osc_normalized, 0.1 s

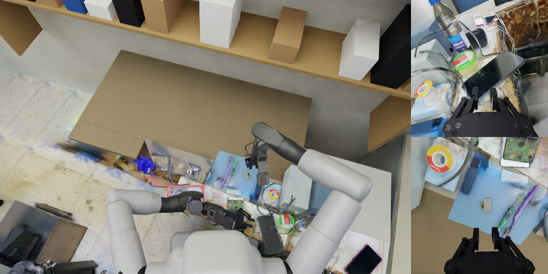R 420 -201 150, -9 -1 -100, -9 100 0, 21. L 191 -178 71, -27 -93 -25, -84 36 -41, 20. Camera 50 26 1245, 43 -1 -90, -3 -100 0

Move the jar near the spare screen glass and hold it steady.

[0.000, 0.000, 0.000, 0.000, 0.000, 0.000, 0.38, -0.013, -0.041, -0.010, 0.025, 0.079, 0.081, 0.46]
